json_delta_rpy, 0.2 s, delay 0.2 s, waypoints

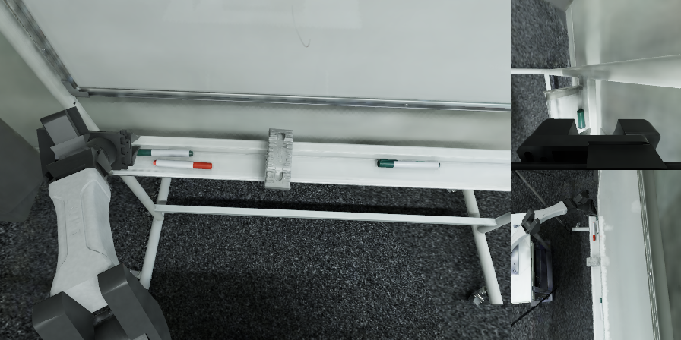R 622 231 73, 70 10 -71, 72 -7 70, 20. Camera 240 -28 695, 45 -1 -89, 0 -100 1

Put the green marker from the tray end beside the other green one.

{"arm": {"position": {"x": -2.3, "y": 0.5, "z": -22.1}, "rotation": {"roll": 0.4, "pitch": -0.8, "yaw": 0.0}}}
